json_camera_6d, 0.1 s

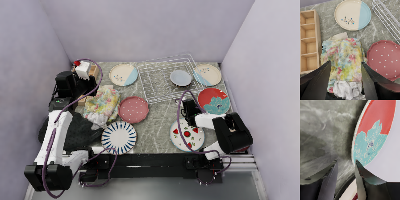R 315 72 1033, 40 -23 89, 49 -76 -42, 32. L -292 -79 831, 22 -52 83, 97 23 -12, 54. Camera 955, 2 -52 -85
{"right": {"position": [0.315, 0.072, 1.033], "rotation": [-0.775, -0.602, 0.193, 0.489, -0.765, -0.420], "gripper": 0.032}, "left": {"position": [-0.292, -0.079, 0.831], "rotation": [0.128, -0.824, -0.551, 0.967, 0.227, -0.115], "gripper": 0.054}}

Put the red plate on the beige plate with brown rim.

{"right": {"position": [0.311, 0.053, 1.033], "rotation": [-0.776, -0.617, 0.131, 0.500, -0.728, -0.469], "gripper": 0.032}, "left": {"position": [-0.292, -0.079, 0.831], "rotation": [0.127, -0.825, -0.551, 0.967, 0.227, -0.117], "gripper": 0.054}}
